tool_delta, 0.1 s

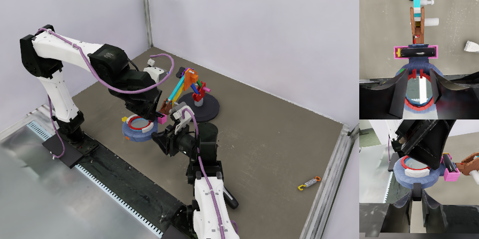R -71 581 473, -78 5 62, 62 15 77, 16. L -107 564 556, 39 79 46, 79 -3 -61, 42. Camera 776, 0 73 68, 100 1 0

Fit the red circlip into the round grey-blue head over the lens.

R499502499500500501484 L504500499499502499499
